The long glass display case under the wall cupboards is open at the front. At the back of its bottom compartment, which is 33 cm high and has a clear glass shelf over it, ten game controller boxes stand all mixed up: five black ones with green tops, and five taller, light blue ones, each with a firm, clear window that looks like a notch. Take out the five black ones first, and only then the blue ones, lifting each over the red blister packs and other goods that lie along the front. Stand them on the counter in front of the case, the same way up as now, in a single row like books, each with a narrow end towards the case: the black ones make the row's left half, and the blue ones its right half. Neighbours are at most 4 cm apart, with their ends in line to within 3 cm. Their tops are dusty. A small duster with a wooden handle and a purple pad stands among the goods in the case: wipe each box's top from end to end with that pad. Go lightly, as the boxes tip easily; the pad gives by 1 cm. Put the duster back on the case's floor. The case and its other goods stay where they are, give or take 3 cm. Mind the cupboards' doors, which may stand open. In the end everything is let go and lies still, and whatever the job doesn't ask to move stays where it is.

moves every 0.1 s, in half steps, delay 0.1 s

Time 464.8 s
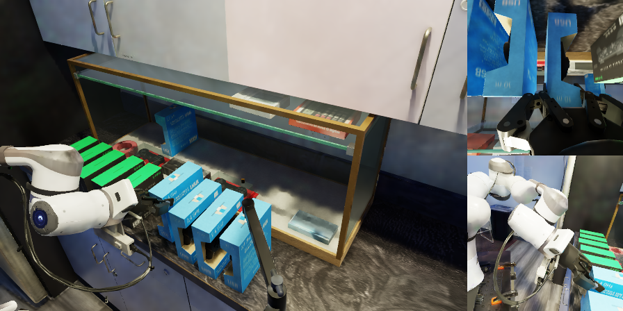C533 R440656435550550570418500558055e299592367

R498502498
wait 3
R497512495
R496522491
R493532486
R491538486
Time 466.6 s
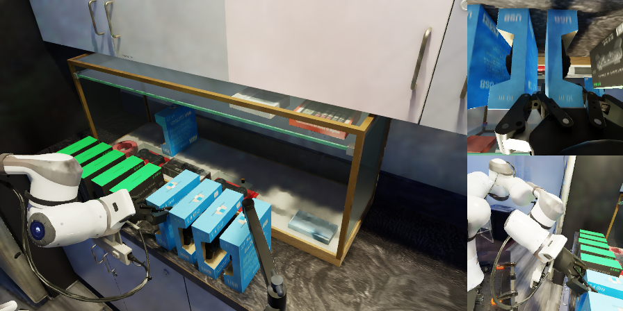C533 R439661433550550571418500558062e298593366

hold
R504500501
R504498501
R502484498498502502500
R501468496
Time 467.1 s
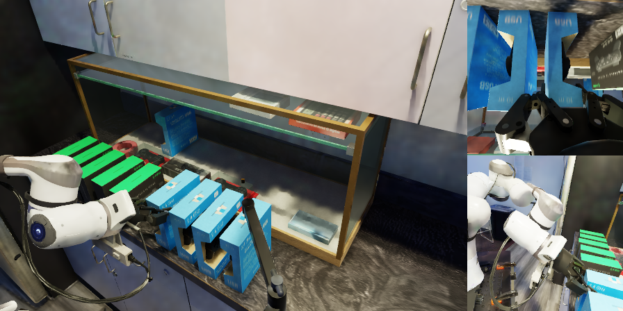C533 R438662432550550571418501557062e298594366

R497454493497502503505
R492446490497502505505
R486446489497502505500
R481450485496502507500
R479454483496502507500
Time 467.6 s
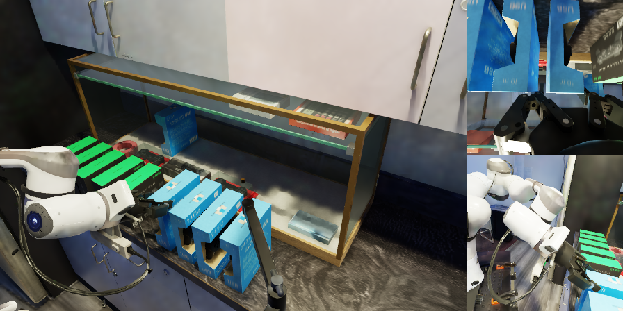C533 R439654432550551571418502557067e298592364

R481456483496504507500
R481460492494504509500
R482462500494504509500
R482470515492502510500
R483478529492502510500e521434478
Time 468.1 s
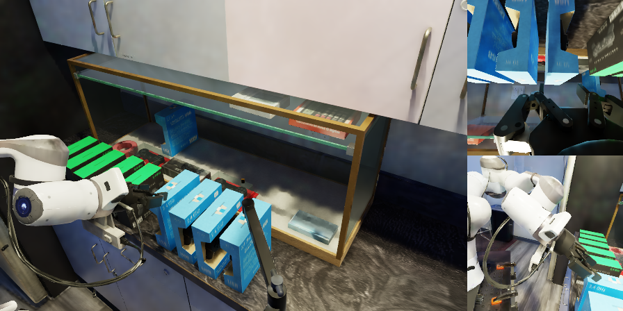C533 R437646431548553570417502556067e296590359

R486484542492502508513
R489488551492502508513
R489490567492502508511
R492490580490502510500
R491496613488502510500
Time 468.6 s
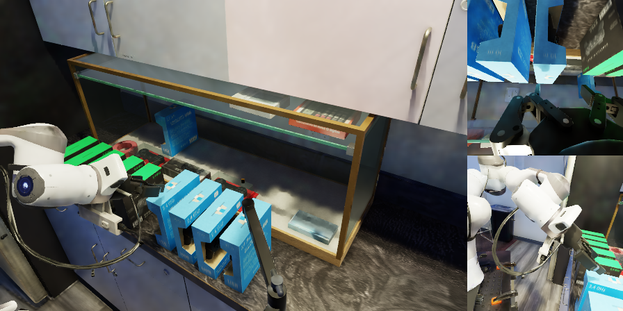C533 R434644438545558568415502553081e297586359

R491500639485502511500
R488500665486502509500
R484496681488502508500
R480492688490504506500
R476488689495504505500
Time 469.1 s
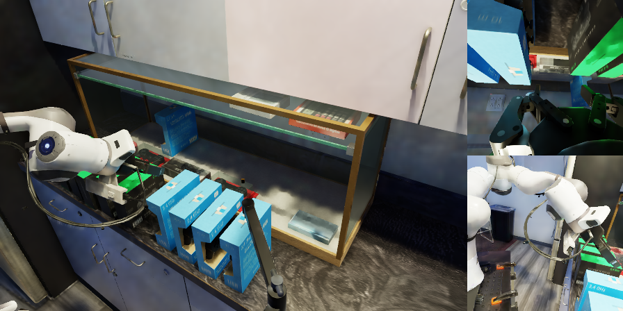C533 R429648463539567563414503551081e304585368

R472486690497506503500
R469484692500508502500
R469484692500510498500
R469484692503512495500
R473490685508514490500
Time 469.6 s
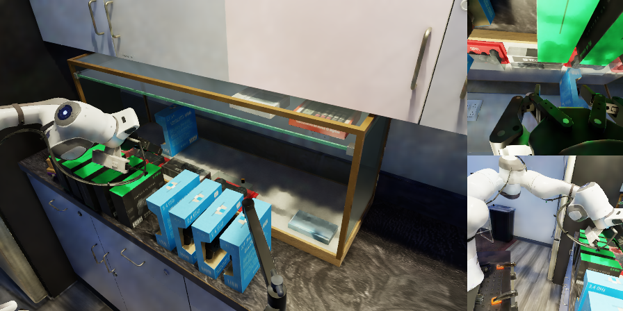C533 R421651494536572559414501552081e312590380

R475494677513514487500
R479498657520512482500
R481496641525510479500
R484492615527508479500
R482484597527506481500
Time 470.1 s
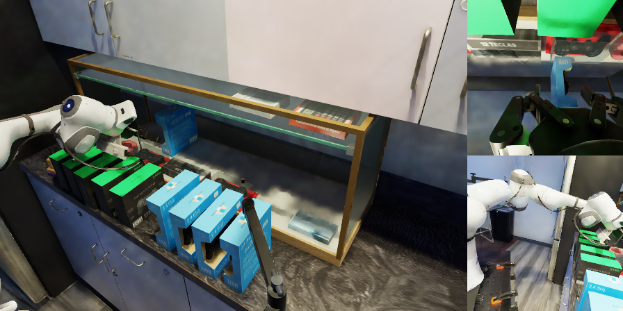C533 R416655520543567561418501557081e318604390

R487476569521504486500
R489466549517502489500
R490460535514500493500
R491456529513500495500
R490454526513500497500
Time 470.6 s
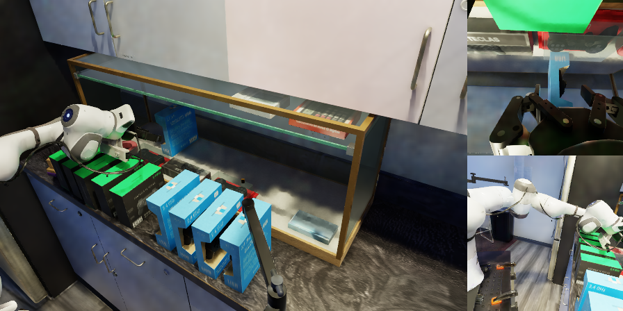C533 R415658527548561563419503559081e321613393

R490456526513500497500
R489464522509500498500
R493476515
R497488505e504484501
R500496500e504486501
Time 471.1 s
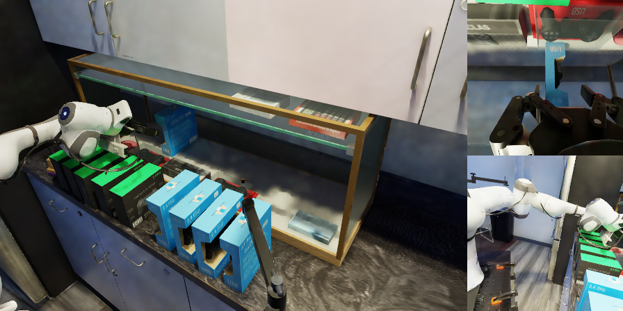C533 R414653530549557566419500559081e321613393

hold
R498504498
R497504497
R497502497
hold
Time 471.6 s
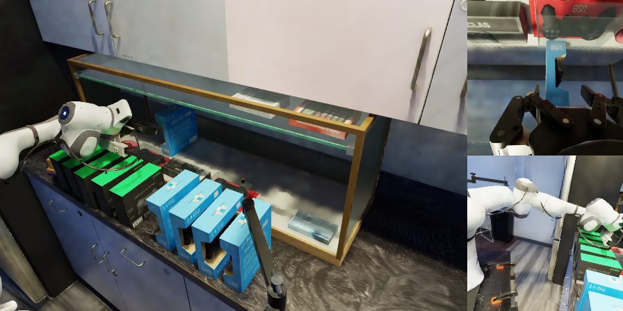C533 R414652531549556566419501559081e322612394

hold
hold
R503502497
R503502497
R503502497
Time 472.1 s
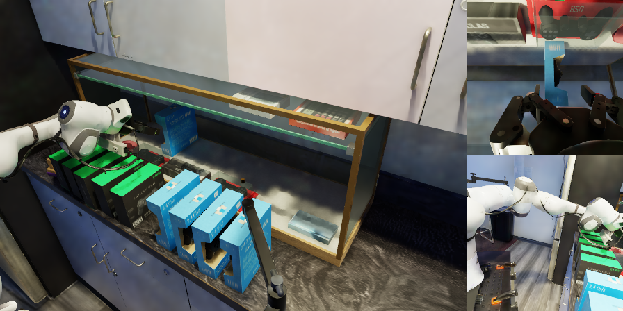C533 R414652531549557566419500559081e322611394

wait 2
R507502506500498498500
R515502516503498497500
R521502525
R523500536507498497500
R523500544507498495500
R524502548507498495500e549518527
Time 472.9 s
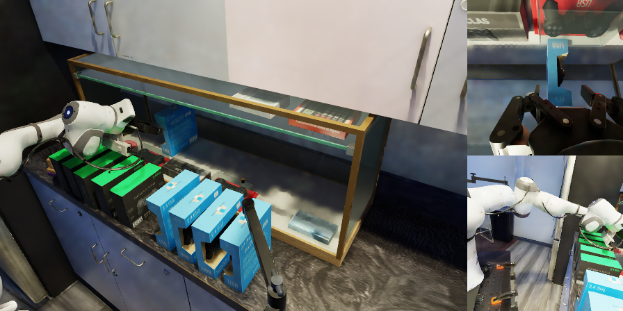C533 R417652532549556567419500559081e325611395

R524506550508498494500e552520526
R524510550508500494500
R522508550507500497500
R520508549507500497500
R518510547507500497500
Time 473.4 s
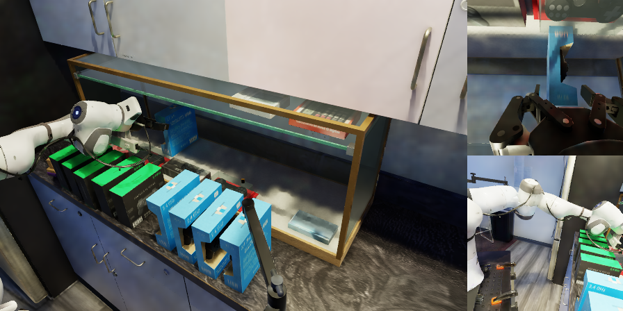C533 R422651538550552569419501558081e332612399

R517516543507500497500e549532519
R514522538e544530516
R509524533
R505522524
R500522518
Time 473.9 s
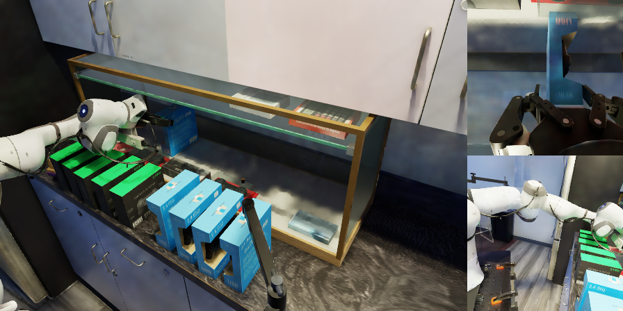C533 R425650544551550570419501558081e339613401

R497524514
R496526509
R498526508
R498526508
R501524506
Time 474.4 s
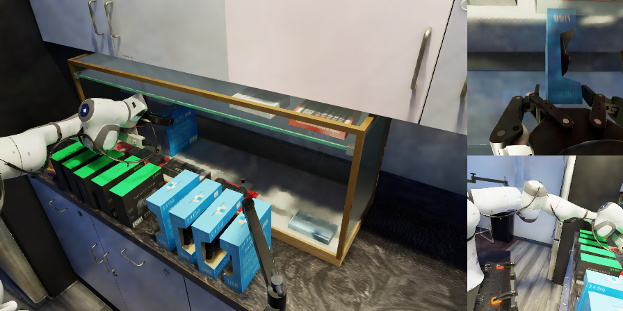C533 R425650545550550571418500558081e340614402

R501518504
R503508503
R502498502
R502492502
R500490500
